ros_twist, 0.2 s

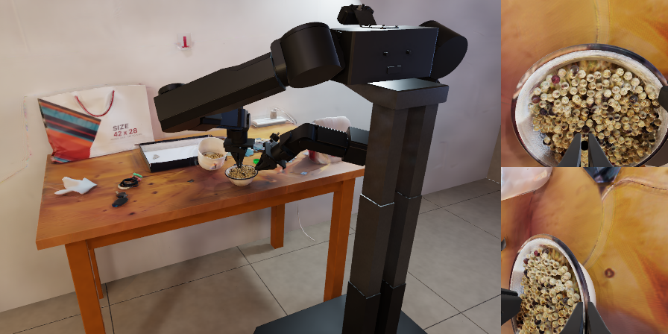R 372 150 50, 53 53 -67, -6 -76 -65, 3. L 381 216 69, 4 -2 -100, -53 -85 0, 4. Camera -758 692 598, 83 -38 -40, -41 -91 0

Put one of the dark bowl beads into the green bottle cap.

right_twist: {linear: {x: 0.000, y: 0.000, z: 0.000}, angular: {x: 0.00, y: 0.00, z: 0.00}}
right_gripper: {position: 0.000}
left_twist: {linear: {x: 0.095, y: -0.096, z: 0.003}, angular: {x: -0.03, y: -0.04, z: 0.08}}
left_gripper: {position: 0.002}
